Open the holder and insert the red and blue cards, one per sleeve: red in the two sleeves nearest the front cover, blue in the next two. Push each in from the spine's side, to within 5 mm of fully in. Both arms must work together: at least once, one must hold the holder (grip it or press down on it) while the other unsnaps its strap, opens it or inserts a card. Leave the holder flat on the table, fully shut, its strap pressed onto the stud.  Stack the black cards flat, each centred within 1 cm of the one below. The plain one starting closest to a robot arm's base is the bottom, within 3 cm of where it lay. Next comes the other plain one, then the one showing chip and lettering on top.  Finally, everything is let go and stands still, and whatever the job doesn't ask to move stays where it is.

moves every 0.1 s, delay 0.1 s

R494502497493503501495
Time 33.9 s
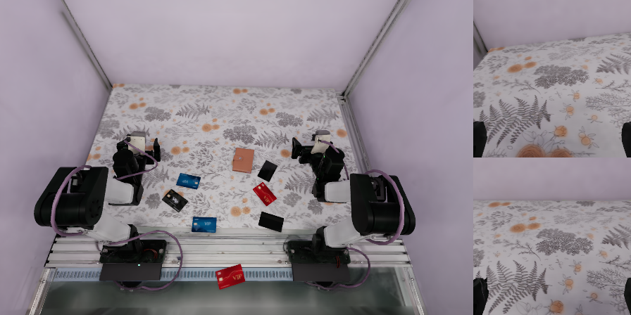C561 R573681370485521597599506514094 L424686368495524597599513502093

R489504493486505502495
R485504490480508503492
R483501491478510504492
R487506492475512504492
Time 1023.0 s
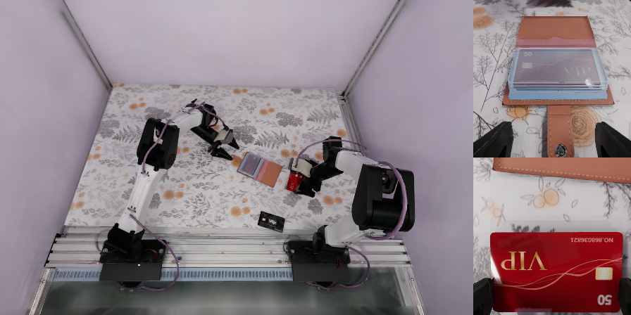C561 R566706338459591510533505594085 L504706364579546459454498411058

R500489506503501501500
R500494502
hold
hold
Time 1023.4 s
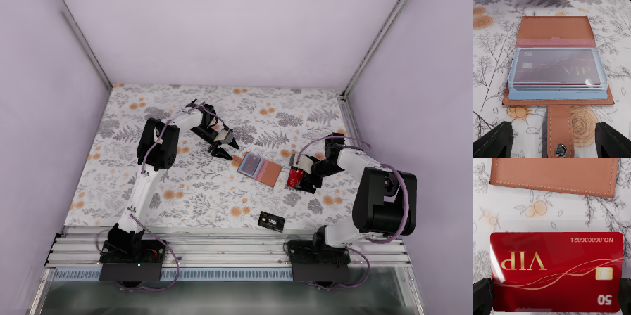C561 R566703340458590513533502595085 L504706364579546459454498411058

hold
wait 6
R486497505501502500500
R473492508501504501500
R467490509501506501500
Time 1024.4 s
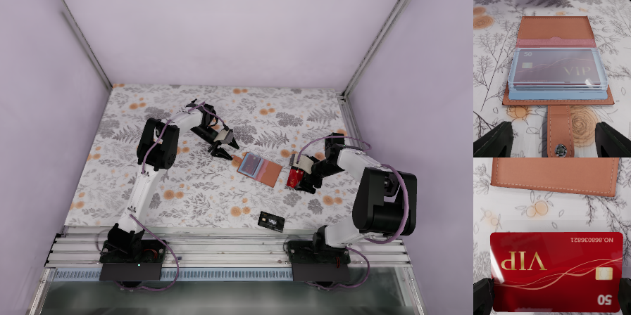C561 R565703340457590512534504594085 L504706364579546459454498411058

R462493513503506500500
R466496515504508500500
R470501516504509499500
R476503515504509499500
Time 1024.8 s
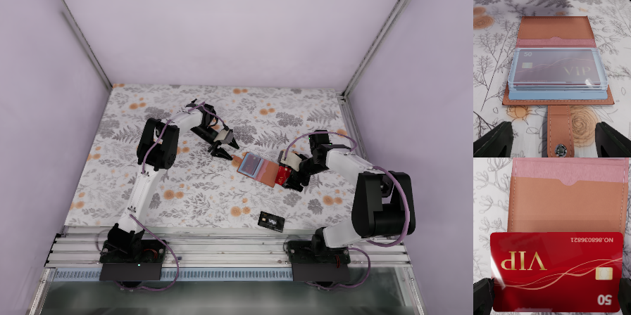C561 R553701342456589513537505593085 L504706364579546459454498411058

R487509512502507496500
R495514508501505494500
R500518505500503493500
R502519503500502493500
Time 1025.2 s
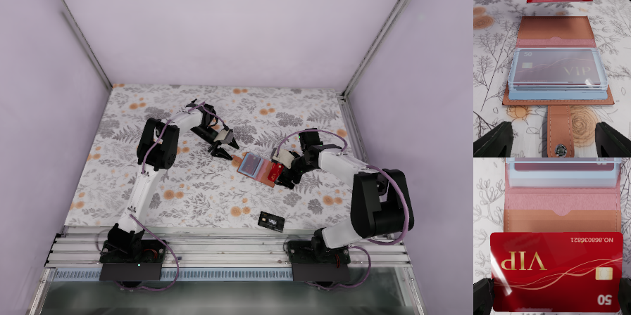C561 R548702344457589517542503591085 L504706364579546459454498411058

R502515502500501494500
R502512501500500495500
R501510500500499495500
R501511500501499496500
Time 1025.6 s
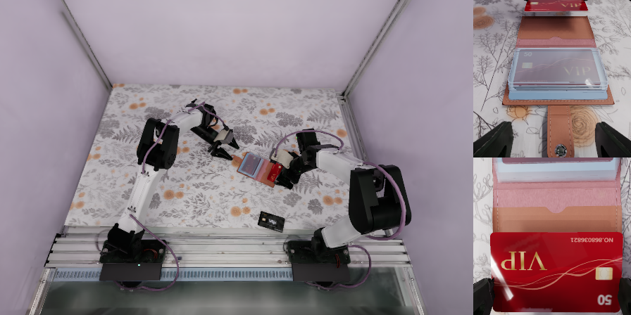C561 R548704345460590517544503590085 L504706364579546459454498411058

R500513500501499496500
R500515500501499497500
R501517499501499496500
R501516497500499496500
